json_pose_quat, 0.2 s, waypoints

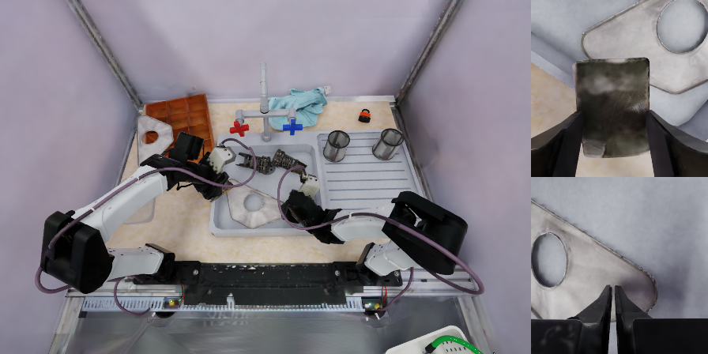R 213 -58 31, 71 37 -61, 2 -86 -50, 5. L 257 165 113, 33 -43 -84, -80 -60 -1, 57. Camera -128 -28 855, 49 3 -87, 1 -100 -3
{"right": {"position": [0.213, -0.058, 0.031], "rotation": [0.244, -0.892, 0.092, -0.370], "gripper": 0.005}, "left": {"position": [0.257, 0.165, 0.113], "rotation": [0.124, 0.856, -0.430, 0.258], "gripper": 0.057}}

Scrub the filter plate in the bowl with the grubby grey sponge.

{"right": {"position": [0.200, -0.077, 0.012], "rotation": [0.218, -0.904, 0.084, -0.357], "gripper": 0.006}, "left": {"position": [0.267, 0.095, 0.093], "rotation": [0.163, 0.792, -0.524, 0.266], "gripper": 0.046}}
